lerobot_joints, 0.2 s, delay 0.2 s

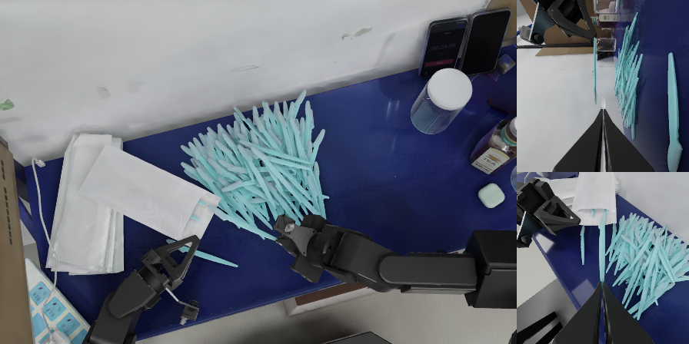R joints -45 35 76 -114 -53 -24 48, 391 -21 116, 42 54 -73, 77 -64 -3, 2. L joints 23 -42 -56 81 -43 24 28, 435 136 89, 49 -87 0, 0 0 -100, 1. Camera 219 74 1221, 27 -7 -96, -25 -97 0
{"right_j1.pos": -44.9, "right_j2.pos": 35.4, "right_j3.pos": 75.7, "right_j4.pos": -114.4, "right_j5.pos": -52.8, "right_j6.pos": -23.9, "right_j7.pos": 48.1, "right_grip.pos": 2, "left_j1.pos": 23.2, "left_j2.pos": -42.3, "left_j3.pos": -56.3, "left_j4.pos": 81.0, "left_j5.pos": -42.7, "left_j6.pos": 23.8, "left_j7.pos": 27.7, "left_grip.pos": 1}

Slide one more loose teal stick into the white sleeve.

{"right_j1.pos": -46.2, "right_j2.pos": 35.3, "right_j3.pos": 76.5, "right_j4.pos": -113.5, "right_j5.pos": -53.5, "right_j6.pos": -20.5, "right_j7.pos": 48.4, "right_grip.pos": 0, "left_j1.pos": 23.2, "left_j2.pos": -42.3, "left_j3.pos": -56.3, "left_j4.pos": 81.0, "left_j5.pos": -42.7, "left_j6.pos": 23.8, "left_j7.pos": 27.7, "left_grip.pos": 0}
